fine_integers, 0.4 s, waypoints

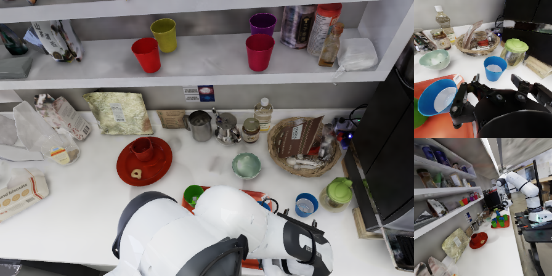R 449 -410 86, 80 -34 -50, -40 -92 0, 88. Camera 138 -199 1029, 56 12 -82, 7 -99 -11
44927,-41025,8648,25037,-5228,14498,8794

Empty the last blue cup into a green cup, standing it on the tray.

50195,-43947,5074,25104,-5210,14411,8790
